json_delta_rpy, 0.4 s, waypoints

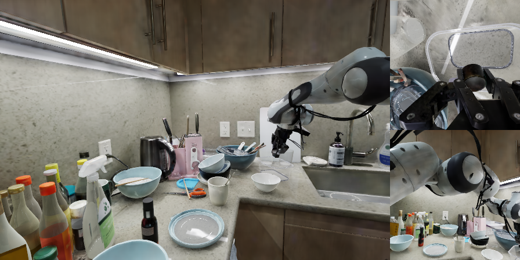R 713 -465 283, 34 -10 -93, -79 51 -34, 36. Camera 172 470 585, 79 -59 -16, -60 -80 -4

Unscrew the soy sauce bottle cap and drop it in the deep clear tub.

{"arm": {"position": {"x": 9.6, "y": -3.3, "z": -52.2}, "rotation": {"roll": 1.5, "pitch": -0.5, "yaw": 1.0}, "grip": 0.00}}
